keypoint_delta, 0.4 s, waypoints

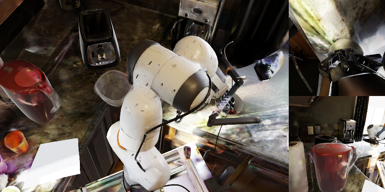R 381 1103 653, 60 79 -14, 22 0 98, 21. Camera 1145, 0 84 54, 100 0 0

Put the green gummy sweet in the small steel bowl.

R461455509500500504499500495
